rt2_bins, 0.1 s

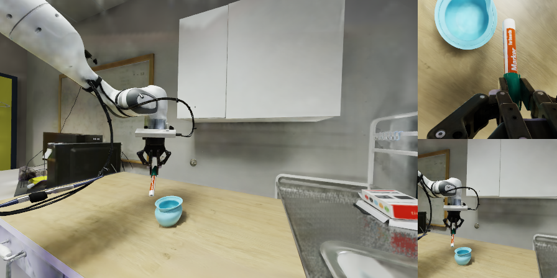R 474 -107 175, 0 1 -100, -62 79 1, 21. Camera 28 -517 325, 93 36 -1, 36 -93 3

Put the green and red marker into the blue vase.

0 129 121 129 130 125 129 255
